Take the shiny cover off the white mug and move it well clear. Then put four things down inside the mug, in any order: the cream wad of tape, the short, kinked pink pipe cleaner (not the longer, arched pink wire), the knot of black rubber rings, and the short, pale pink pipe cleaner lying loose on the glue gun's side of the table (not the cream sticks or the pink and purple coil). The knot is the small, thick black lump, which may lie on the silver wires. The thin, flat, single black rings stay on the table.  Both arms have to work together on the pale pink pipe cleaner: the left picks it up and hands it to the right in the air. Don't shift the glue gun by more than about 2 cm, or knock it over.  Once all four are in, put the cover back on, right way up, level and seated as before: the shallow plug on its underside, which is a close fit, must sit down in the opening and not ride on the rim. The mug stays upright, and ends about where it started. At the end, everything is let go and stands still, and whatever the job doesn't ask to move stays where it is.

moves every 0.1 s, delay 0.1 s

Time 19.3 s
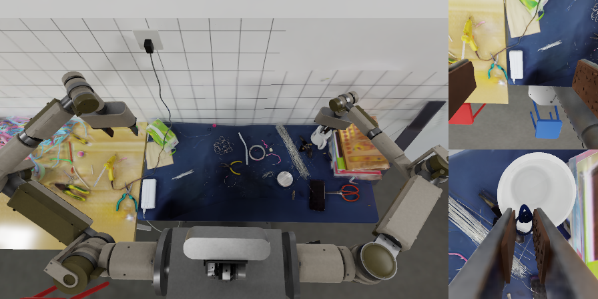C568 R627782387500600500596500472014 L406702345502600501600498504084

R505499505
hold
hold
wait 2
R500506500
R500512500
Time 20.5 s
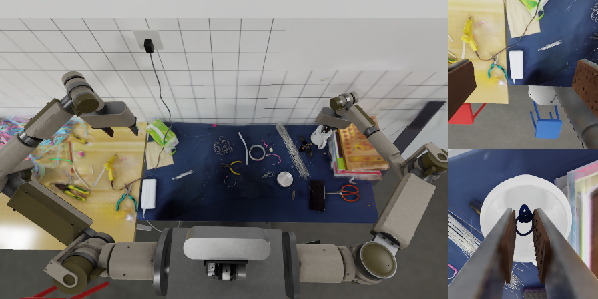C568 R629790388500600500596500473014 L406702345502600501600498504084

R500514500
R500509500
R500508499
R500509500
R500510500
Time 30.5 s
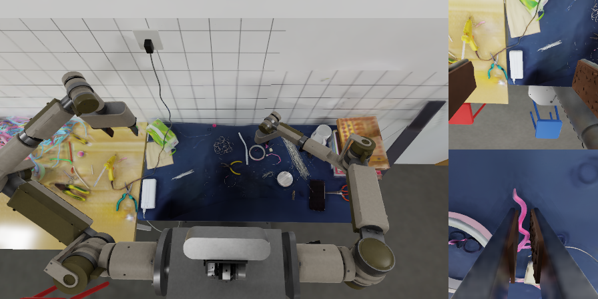C568 R555815383499600501592500538006 L406702345502600501600498504084

R500500500500500500495
hold
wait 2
R500495500500500500506
R500490500
R513474502504506500500
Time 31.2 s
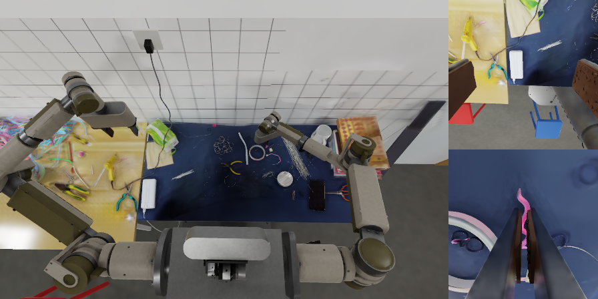C568 R554813383499600501592500538003 L406702345502600501600498504084

R527460504509513500500
R534456505510514501500
R535454504510514501500
R535454504510514500500
R533455504510513500500
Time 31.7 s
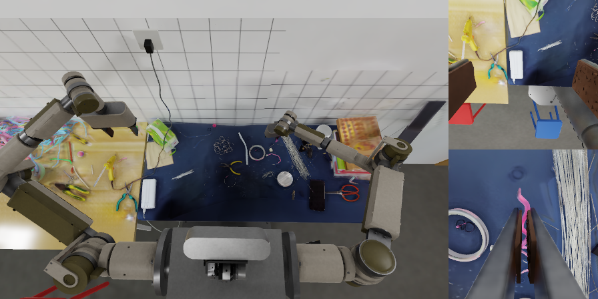C568 R570791384501598518599497513003 L406702345502600501600498504084

R520473503506508500500
R507492502
R500500500
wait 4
R512499503501502501500
R542497510504507501500
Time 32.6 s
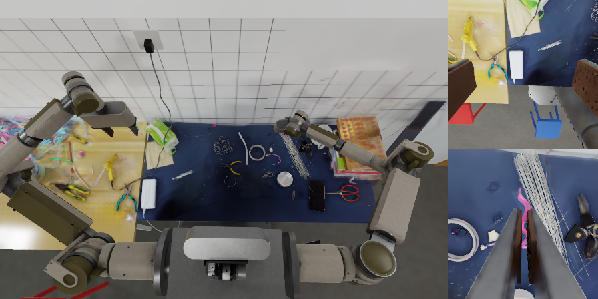C568 R576784385501597523600498505003 L406702345502600501600498504084

R578494515509514501500
R600490512511518500500
R603487504511518500500
R591486499510515500500
R558490496506509499500
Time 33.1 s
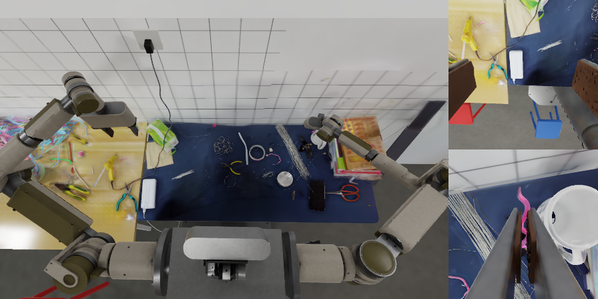C568 R623778389510591539597500476003 L406702345502600501600498504084

R525496497502504499500
R505499499
hold
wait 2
R499506499
R499513499
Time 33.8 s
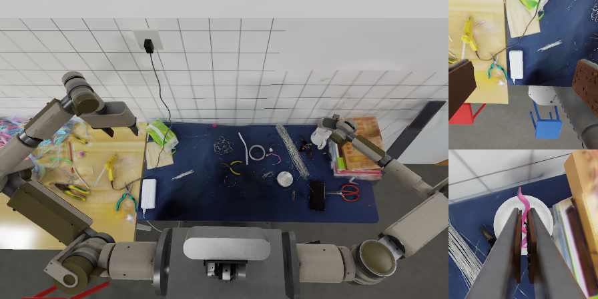C568 R629778388512590541596500473003 L406702345502600501600498504084

R500515499
R500511498
R500511499
R500513500
R500515499
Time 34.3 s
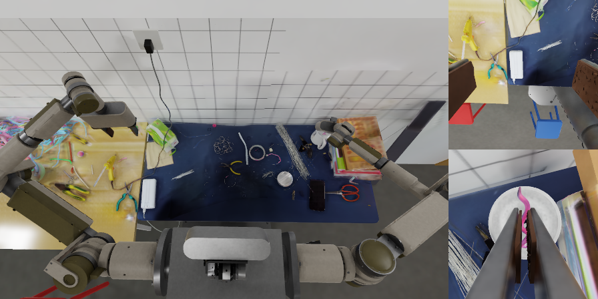C568 R628784388512590541596500473003 L406702345502600501600498504084

R500515499
R500515499
R500515500
R500510500
R500508499494500502500
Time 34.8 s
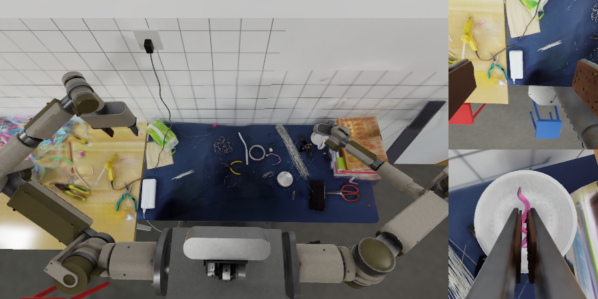C568 R628791388512591541596500473003 L406702345502600501600498504084

R500508500488500504500
R499507502487500504500
R498507502487500504500
R498508502487500504500
R498508502487500504500
